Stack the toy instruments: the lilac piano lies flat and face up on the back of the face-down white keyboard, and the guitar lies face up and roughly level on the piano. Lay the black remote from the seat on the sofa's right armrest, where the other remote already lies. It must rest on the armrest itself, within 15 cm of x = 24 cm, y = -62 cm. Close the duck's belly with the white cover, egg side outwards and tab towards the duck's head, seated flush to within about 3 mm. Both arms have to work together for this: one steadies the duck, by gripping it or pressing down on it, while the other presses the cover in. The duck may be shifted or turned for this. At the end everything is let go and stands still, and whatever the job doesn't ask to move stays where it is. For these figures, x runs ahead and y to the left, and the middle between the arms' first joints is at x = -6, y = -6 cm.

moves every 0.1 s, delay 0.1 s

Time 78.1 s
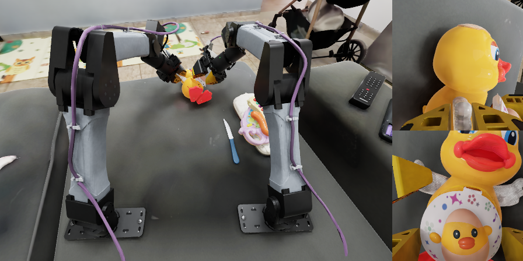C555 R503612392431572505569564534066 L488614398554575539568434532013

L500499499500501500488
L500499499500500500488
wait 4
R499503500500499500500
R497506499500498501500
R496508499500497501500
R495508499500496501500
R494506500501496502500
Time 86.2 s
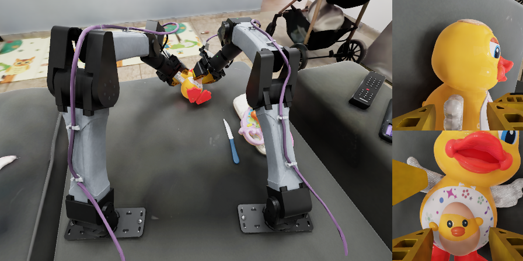C555 R504613391436577498571560538045 L488612395554575537568434533039

R548442504515501505500 L462452477
R535447503515500506500 L468471484
R517449506516499506500 L480495489497501501500
R502459505513497506500 L492513493495502501500
R495469504510497505500 L496518495495502501500
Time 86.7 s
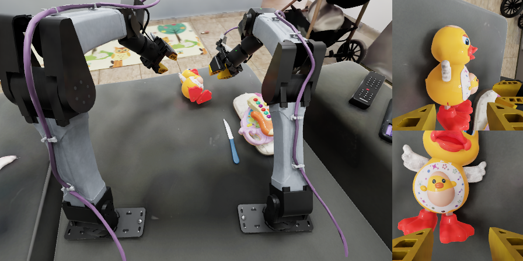C555 R518606391437577504573557538045 L478595391554573542567432530040

R495472505509497505500 L496517498496502501500
R495471505509498506500 L495516499496501501500
R495472505508498505500 L497516499497501501500
R496474505507499505500 L498515500497500501500
R497479503506499504500 L498514501
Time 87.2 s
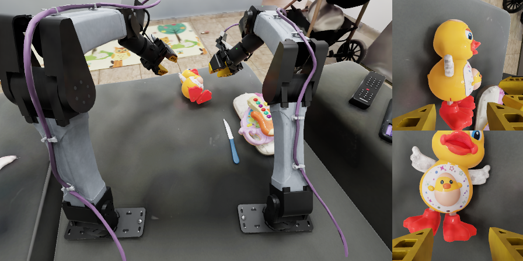C555 R517602392435575507570557543045 L479596389555574540568433530040

R498488500503500503500 L498510502
R500497499 L498505501
R501505500 L498501501
R502511500497501499500 L498499501
R502511500497501499500 L498498501
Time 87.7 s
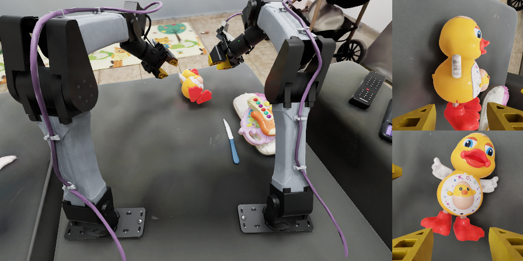C555 R516596392432573510568557546045 L478599389555575538568434531040

R502511500497501499500 L498498501
R501509501 L499498501
R501507502
R501506502
R501506502
R501506502
R501506501
R501505502
R501505501
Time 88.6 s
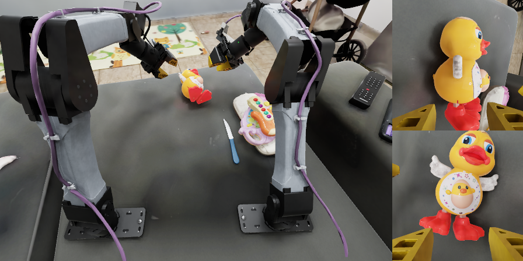C555 R516598392432573509568558545045 L478599389555575538568434532040

R501503501
hold
hold
hold
hold
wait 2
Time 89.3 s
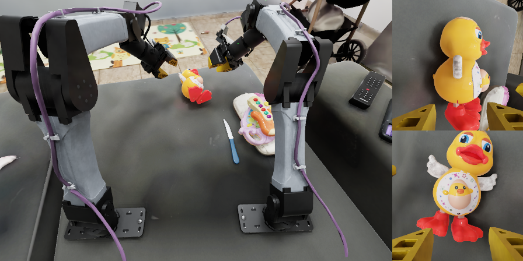C555 R516599392433574508569558544045 L478599390555575538568434532040

hold
hold
hold
hold
hold
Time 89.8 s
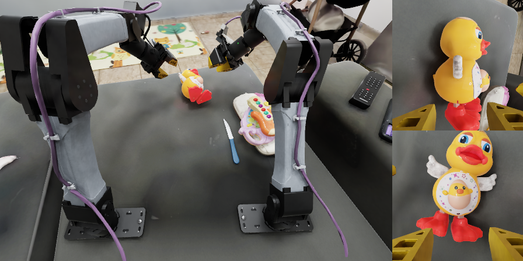C555 R516599392433574508569558544045 L478599390554575538568434532040

done
